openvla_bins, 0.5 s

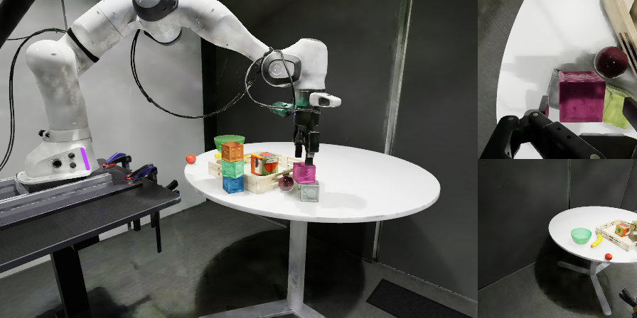R 197 8 897, -2 97 26, -15 -26 95, 86. Camera 355, 0 -97 -26

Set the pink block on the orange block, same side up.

128 142 132 129 128 127 249
